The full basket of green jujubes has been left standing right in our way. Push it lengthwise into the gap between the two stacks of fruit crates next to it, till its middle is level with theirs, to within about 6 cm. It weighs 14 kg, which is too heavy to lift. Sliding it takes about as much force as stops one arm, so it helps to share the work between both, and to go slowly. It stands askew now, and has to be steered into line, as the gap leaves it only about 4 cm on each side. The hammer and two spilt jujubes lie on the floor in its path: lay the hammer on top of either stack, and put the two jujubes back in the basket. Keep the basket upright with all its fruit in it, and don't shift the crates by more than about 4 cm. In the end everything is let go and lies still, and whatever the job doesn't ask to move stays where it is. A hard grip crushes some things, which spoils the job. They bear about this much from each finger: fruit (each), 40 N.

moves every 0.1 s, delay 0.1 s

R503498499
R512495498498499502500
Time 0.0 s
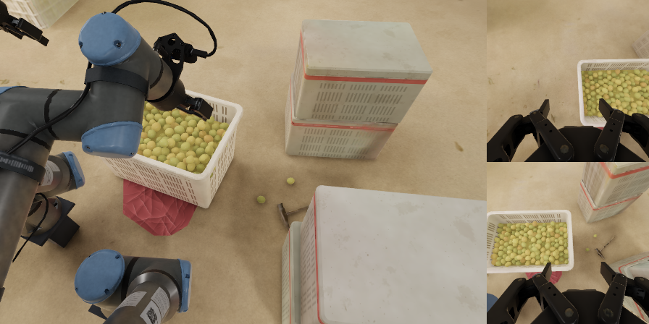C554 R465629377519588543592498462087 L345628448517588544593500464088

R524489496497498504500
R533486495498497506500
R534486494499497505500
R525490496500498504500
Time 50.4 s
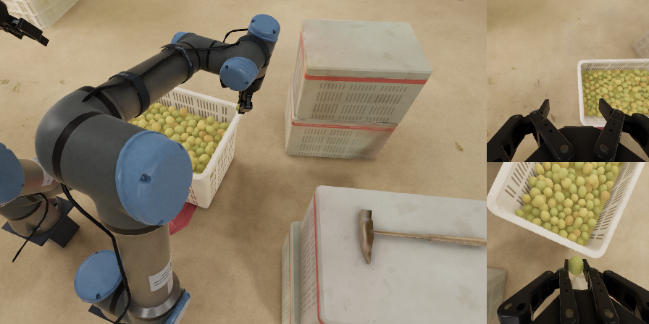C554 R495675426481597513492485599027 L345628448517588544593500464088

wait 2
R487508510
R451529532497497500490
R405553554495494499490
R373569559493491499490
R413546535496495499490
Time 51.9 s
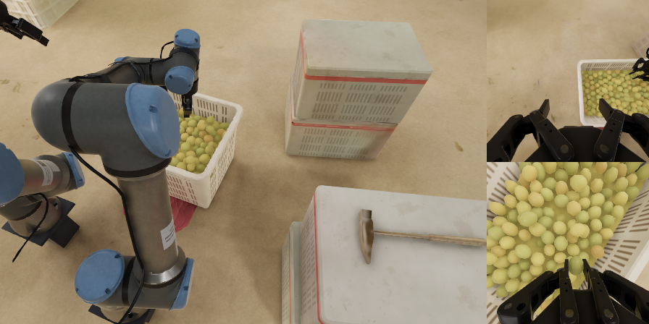C554 R443702447483598502481494598027 L345628448517588544593500464088

hold
R500502500
R500504500
R500505500
R500506500
R500505500
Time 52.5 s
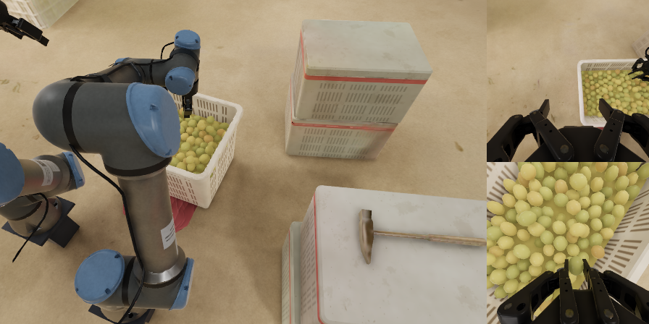C554 R443703447483598502481494598027 L345628448517588544593500464088

R500505499
R500504499
R500504499
R500503500
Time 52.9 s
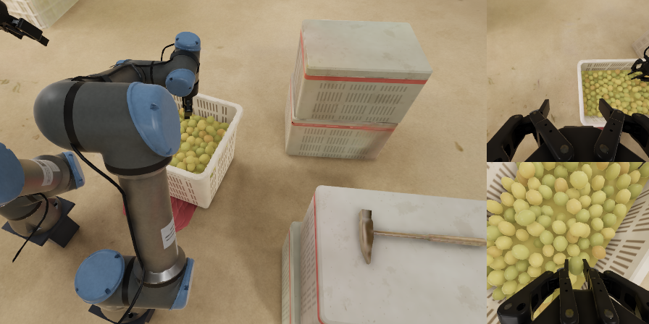C554 R443704447483598502481494598027 L345628448517588544593500464088

R500503499
R500504499
R500504499
R500504500
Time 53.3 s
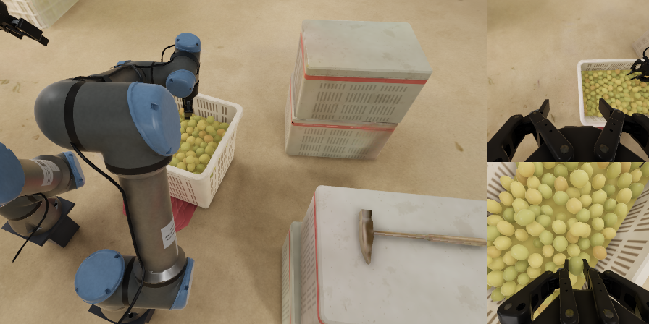C554 R443705447483598502481494598027 L345628448517588544593500464088

R500504500
R500504499
R500504499
R500503499
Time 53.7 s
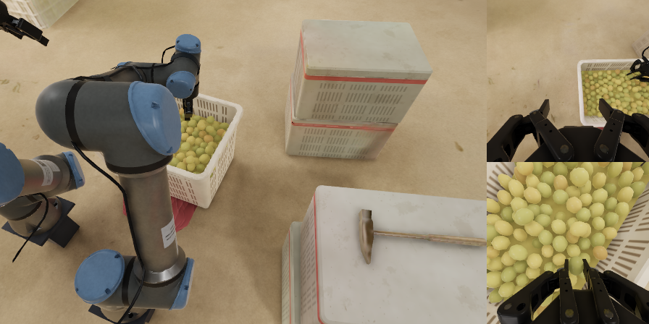C554 R443706447483598502481494598027 L345628448517588544593500464088

R500502500
hold
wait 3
R500500499500500500529
R500500499500500500529
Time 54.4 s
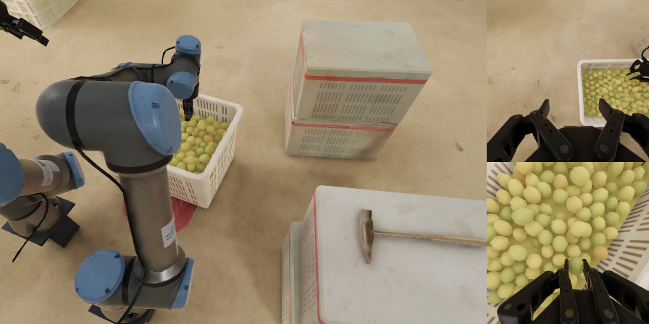C554 R443707448483598502481494598027 L345628448517588544593500464088

R500498499500500500529
R500497500501500500519
R500491500501500500507
R500485500
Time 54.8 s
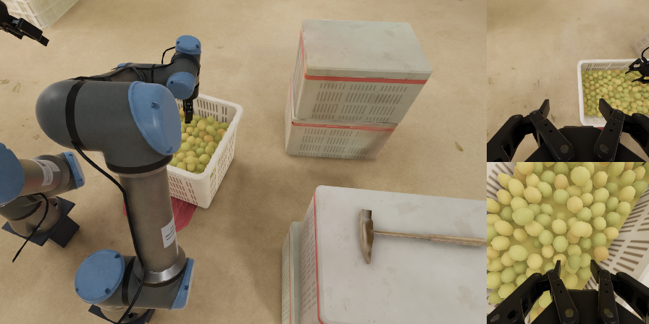C554 R443706447483598502481494598056 L345628448517588544593500464088

R500481500
R500481501
R500481501
R500481501
